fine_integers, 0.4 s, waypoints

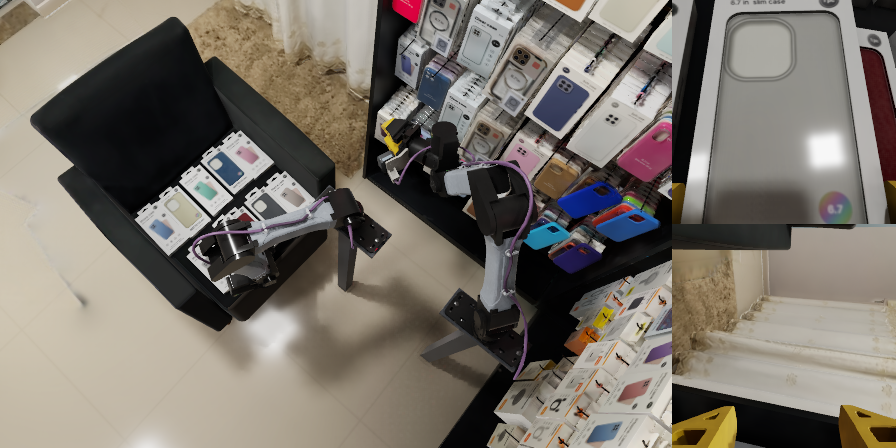R 227 277 375, -1 96 -28, -1 28 96, 45. L -201 446 37, 20 73 -65, 97 -6 23, 85. Camera -346 -40 1473, 26 22 -94, 65 -76 0
22689,27730,37469,-185,25167,18790,4476,-20120,44575,3719,-17568,-18327,-10310,8463

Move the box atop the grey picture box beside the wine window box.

22676,27732,37471,-192,25171,18795,4546,-21822,44623,3654,-17576,-18285,-9938,7444
